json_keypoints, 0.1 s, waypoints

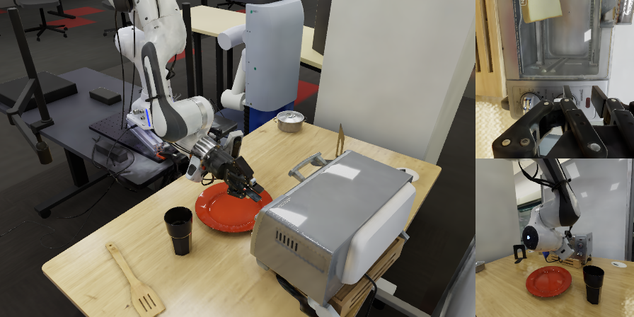R 668 -280 202, 97 -9 -23, 23 -5 97, 31. Camera 1080 -918 808, -50 67 -55, 80 59 -1
{"arm": {"points": [551.6, -269.4, 229.7, 662.1, -278.9, 177.4, 673.7, -281.2, 226.6]}}

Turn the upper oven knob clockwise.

{"arm": {"points": [549.5, -298.5, 204.0, 660.5, -315.5, 151.8, 671.7, -317.2, 212.4]}}
